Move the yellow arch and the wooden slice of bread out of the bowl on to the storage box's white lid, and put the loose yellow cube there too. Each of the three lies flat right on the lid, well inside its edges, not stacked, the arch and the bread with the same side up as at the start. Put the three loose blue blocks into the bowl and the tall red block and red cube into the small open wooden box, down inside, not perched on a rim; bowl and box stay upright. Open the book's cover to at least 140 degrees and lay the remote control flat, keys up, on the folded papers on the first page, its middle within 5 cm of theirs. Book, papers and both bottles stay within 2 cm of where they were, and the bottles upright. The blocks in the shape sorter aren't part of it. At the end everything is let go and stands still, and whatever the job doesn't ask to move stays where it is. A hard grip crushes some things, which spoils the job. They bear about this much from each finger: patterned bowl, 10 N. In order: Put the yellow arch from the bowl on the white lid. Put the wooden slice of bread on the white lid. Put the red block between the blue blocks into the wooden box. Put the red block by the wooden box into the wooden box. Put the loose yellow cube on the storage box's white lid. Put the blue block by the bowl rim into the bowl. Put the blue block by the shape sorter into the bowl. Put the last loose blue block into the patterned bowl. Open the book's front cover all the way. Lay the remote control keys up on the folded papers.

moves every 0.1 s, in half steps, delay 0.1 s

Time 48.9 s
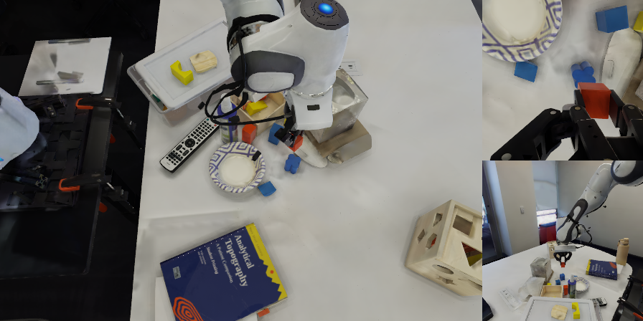C564 R531662342502600500568499573029e440522336

R477458573502504504490
R480462578502504504490
R480472584502506504490
R482480588502506504490
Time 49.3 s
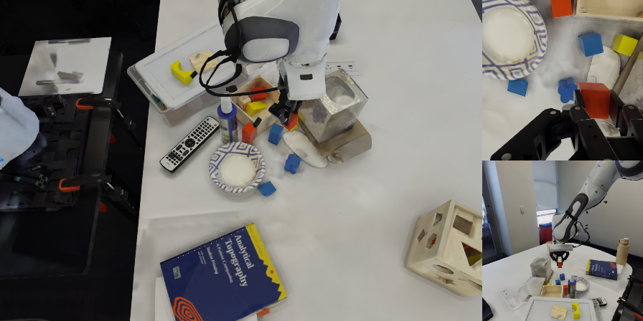C564 R528656353502600500569499573029e437517340

R482498588502506504490
R485514585
R489530581
R496542579
